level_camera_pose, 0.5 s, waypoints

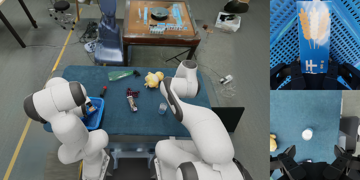R 266 838 511, 0 100 4, -4 4 -100, 85. L -387 1125 511, 0 100 0, 67 0 -74, 48. Camera 1157, 1 83 56, 100 -2 0
R567710378500600504496504400085 L403781378500600500567500426048

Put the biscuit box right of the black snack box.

L403779377500600500567500426005
